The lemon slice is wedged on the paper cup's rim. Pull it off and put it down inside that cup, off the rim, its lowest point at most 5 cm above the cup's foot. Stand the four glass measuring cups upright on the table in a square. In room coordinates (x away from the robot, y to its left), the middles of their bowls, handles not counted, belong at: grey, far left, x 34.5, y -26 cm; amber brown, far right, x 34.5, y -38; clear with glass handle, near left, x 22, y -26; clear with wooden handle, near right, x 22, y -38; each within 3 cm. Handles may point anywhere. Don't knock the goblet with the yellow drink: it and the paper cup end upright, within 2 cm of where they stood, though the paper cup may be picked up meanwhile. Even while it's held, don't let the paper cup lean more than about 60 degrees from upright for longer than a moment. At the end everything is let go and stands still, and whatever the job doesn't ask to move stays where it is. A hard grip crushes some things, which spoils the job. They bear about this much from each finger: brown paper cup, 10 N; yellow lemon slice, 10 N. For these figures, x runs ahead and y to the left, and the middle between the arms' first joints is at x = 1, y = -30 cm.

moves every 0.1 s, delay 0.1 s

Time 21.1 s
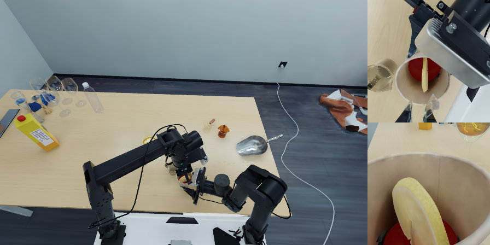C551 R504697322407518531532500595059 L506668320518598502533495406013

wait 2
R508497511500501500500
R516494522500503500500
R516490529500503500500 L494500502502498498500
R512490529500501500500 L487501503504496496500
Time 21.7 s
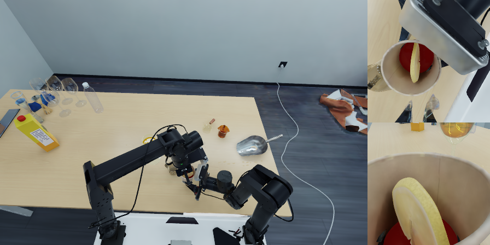C551 R508695328408518536536501593059 L506668320518598502534496406013

R509491528500500499500 L485498505505495494500
R502492528500500499500 L482496508507493492540
R495491530 L479498508509492491540
R492491530500500500500 L478498508509492491540
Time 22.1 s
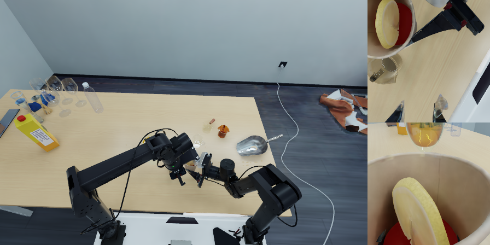C551 R512691340410518539540501592059 L500669321522597507539498408027

R487494529 L479498509509491491540
R483497529499500499500 L479499509509491491529
R481497529 L479498509509492491512
R479501528499501499500 L479498510510492491500
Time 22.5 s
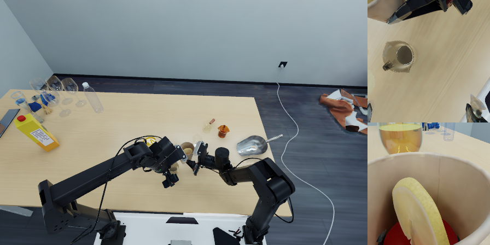C551 R506688354410518540541500591059 L489670323531592522549504413086

R477503528 L479498509510491491500
R476504528499502500500 L479498509510491491500
R475505527 L479498509510492491500
R474507527500502500500 L479498509510492491500
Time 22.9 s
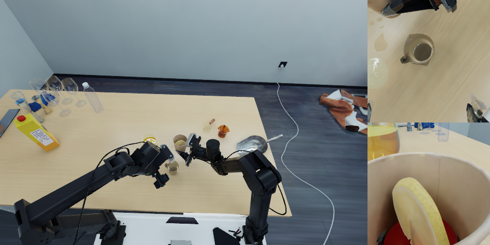C551 R498689365411518541542500591059 L480671325537586536559507420086

R475509525500502500500 L480498508509492492500
R476512525500503500500 L480498508510492492500
R475514524499504500500 L479498508510492492500
R475515523499504500500 L480497508510492492500
